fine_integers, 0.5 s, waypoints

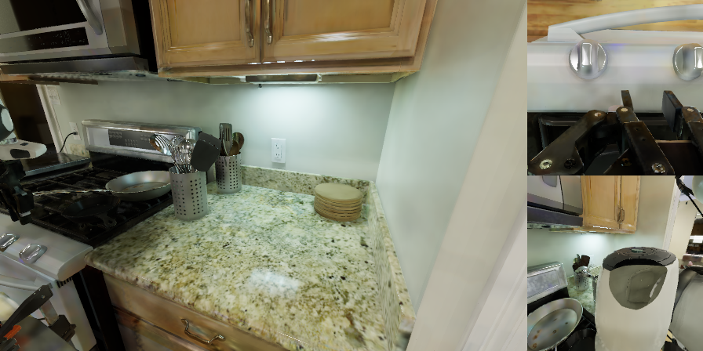R 224 414 94, 1 6 -100, -10 99 6, 34. Camera 46 -390 404, 86 39 -33, 42 -91 2
22440,41377,9430,-1490,31190,898,3432

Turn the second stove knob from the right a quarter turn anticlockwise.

21400,45976,8993,-1153,30842,228,3404
